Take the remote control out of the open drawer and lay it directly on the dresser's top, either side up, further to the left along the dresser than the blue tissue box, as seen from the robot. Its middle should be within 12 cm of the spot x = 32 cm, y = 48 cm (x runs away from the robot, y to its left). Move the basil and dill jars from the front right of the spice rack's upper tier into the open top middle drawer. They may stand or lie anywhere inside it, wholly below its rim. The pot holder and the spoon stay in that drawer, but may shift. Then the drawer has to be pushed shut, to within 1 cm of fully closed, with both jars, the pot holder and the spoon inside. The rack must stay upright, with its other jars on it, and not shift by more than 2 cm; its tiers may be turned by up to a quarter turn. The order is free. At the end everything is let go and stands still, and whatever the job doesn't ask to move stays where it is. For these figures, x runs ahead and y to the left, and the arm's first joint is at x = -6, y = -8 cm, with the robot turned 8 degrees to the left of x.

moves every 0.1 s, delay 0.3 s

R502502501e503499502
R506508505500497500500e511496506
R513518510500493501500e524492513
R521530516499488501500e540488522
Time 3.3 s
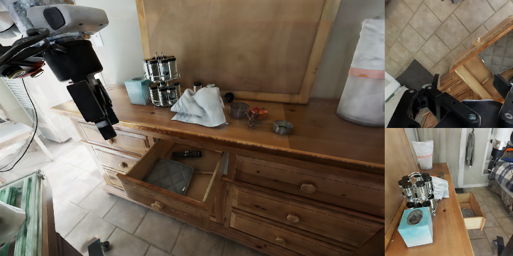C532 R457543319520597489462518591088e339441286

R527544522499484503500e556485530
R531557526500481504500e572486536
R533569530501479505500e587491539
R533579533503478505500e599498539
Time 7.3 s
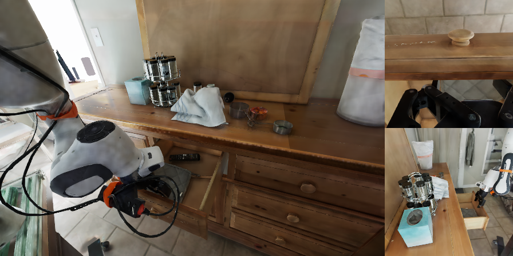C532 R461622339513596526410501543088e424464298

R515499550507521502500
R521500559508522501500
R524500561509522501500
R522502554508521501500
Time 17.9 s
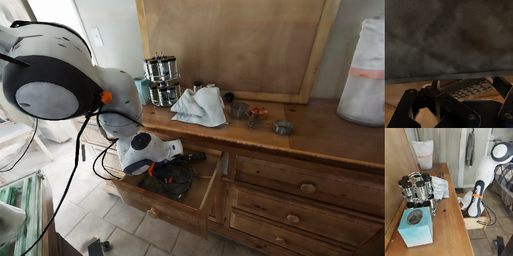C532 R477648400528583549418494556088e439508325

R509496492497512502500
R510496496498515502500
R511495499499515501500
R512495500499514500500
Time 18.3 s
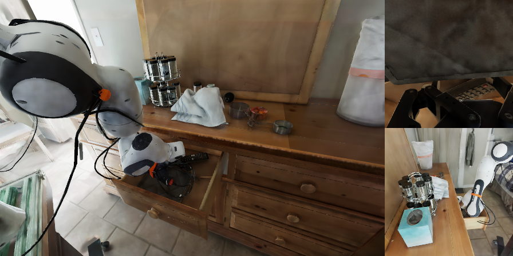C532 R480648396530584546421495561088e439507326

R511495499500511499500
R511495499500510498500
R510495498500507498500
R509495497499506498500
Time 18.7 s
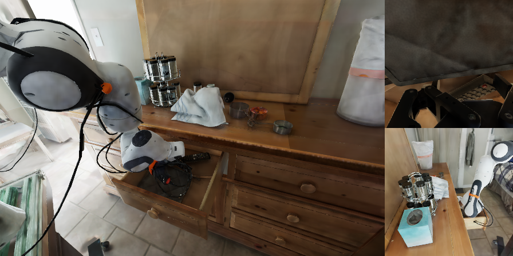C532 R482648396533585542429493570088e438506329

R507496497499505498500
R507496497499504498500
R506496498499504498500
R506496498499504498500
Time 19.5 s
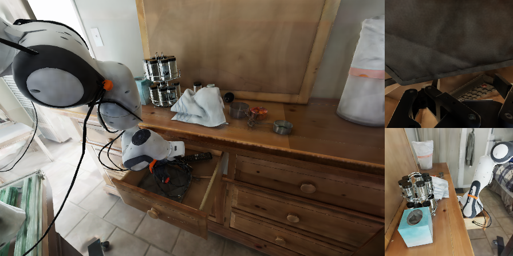C532 R484648396536584540433494574088e436506332

R499500498
R498501498
R497501499
R497501499
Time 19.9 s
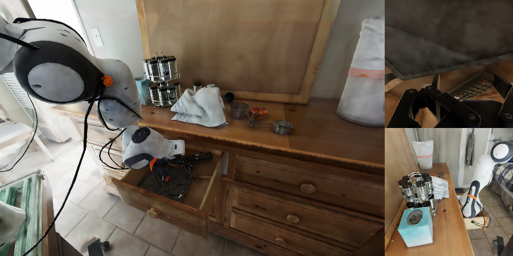C532 R485647396538584539434495575088e436505334

R497501499
R497501499
R497501499
R498501499
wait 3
R495499502502497501500
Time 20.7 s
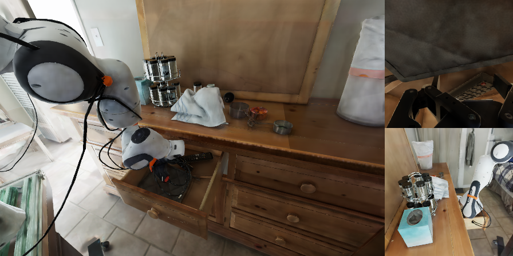C532 R484647396537584539434495575088e436505333

R490498505503494503500
R485497510506490504500
R483495513508487504500
R489495514509488503500
R496497514508490501500
R503500515506493498500
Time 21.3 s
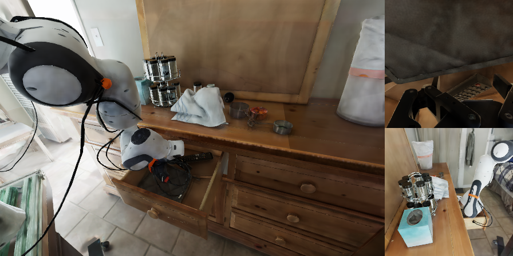C532 R481646397533584543431491572088e437505330

R508503517505495496500
R512504519504497495500
R515505520504499494500
R517505518503500493500
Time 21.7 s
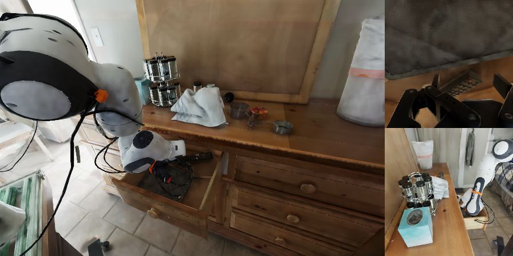C532 R480644399528582550426486565088e440506322

R518506517503500493500
R517506516502501493500
R517506514502501492500
R514506510502501493500
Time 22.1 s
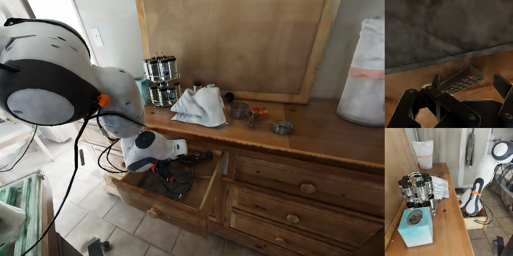C532 R482644402529580552425486565088e441508322

R511506507501501494500
R509506505501501495500
R508505504501501495500
R508504504501501495500
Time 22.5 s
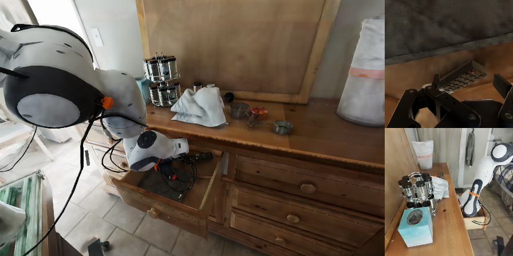C532 R485645405532579553425487565088e440510324

R507504504501501496500
R505505503500500497500
R504504503
R503502501
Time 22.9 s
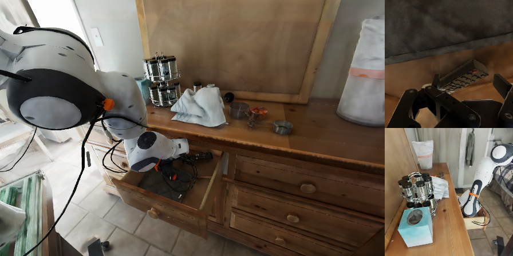C532 R486645405533578553425488565088e440512324

hold
hold
hold
hold
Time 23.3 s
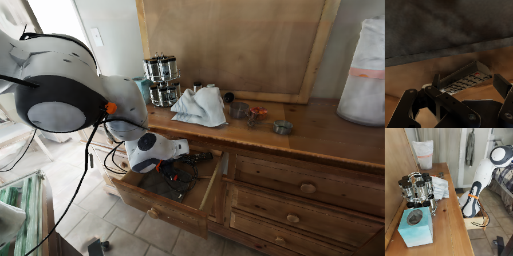C532 R487646406535577553425490565088e440514325

R499499499
R499499499
R499499499
R499499499
R499499499
R499499499
R500499495499501500500
R502499491498502501500
R503499487497503501500
R504499486497503501500
R503498485496503501500
R503498485496503501500
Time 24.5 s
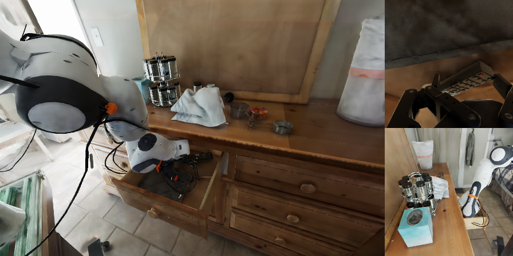C532 R488647405536578552426490566088e440514325

R502498485495503501500
R502497485495503502500
R501497485495503502500
R501498485496503502500
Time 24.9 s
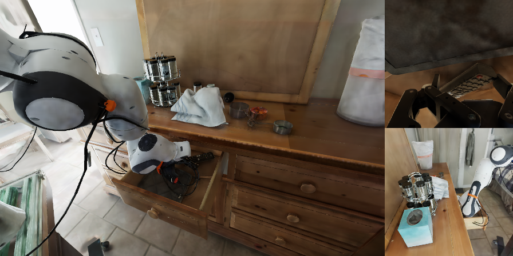C532 R490647400538579548429492569088e440513326

R501498485496503503500
R500499485496503503500
R500499487496502503500
R498499489496502504500
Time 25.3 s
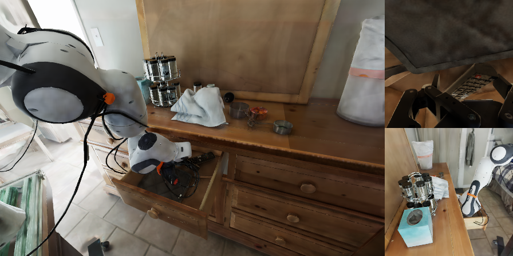C532 R492647396540581544431494572088e439511327

R496499493497501504500
R495499497498500503500
R494499499499500503500
R494500499499500503500
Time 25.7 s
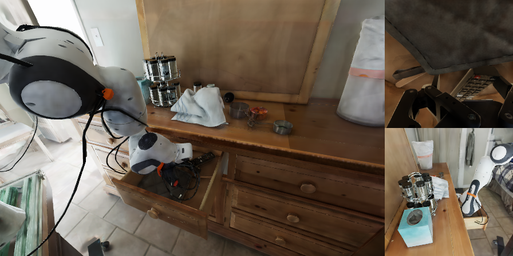C532 R494647392541582540434496575088e439509328

R494500499499500503500
R494499500499500503500
R495499500
R497498500
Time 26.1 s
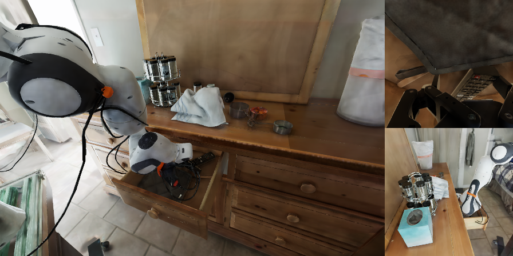C532 R494647392541582540434497575088e439508328

R498499500
hold
hold
hold
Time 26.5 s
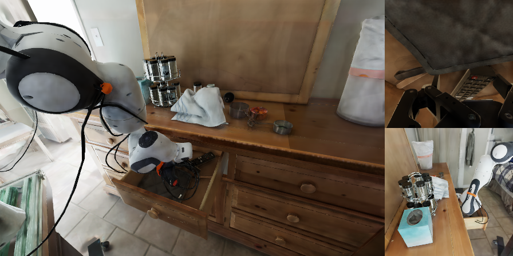C532 R493647392539583539434496575088e438507328

hold
hold
hold
R505500502501500499500
